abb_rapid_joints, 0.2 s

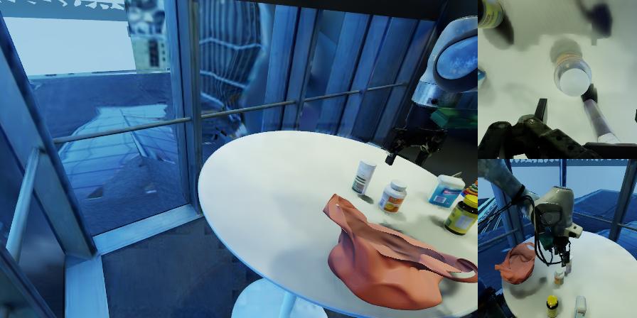R joints 2 10 -14 -132 5 139 9, 510 -111 156, 0 2 -100, 43 91 1, 87. Camera 286 571 459, 73 -47 -50, -52 -86 6
MoveAbsJ [1.5,9.6,-13.9,-131.9,5.3,139.4,8.9], vmax, fine, tool0;
g_MoveTo 87.1;

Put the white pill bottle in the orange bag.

MoveAbsJ [2.7,8.0,-14.9,-133.7,3.8,139.7,10.8], vmax, fine, tool0;
g_MoveTo 87.2;
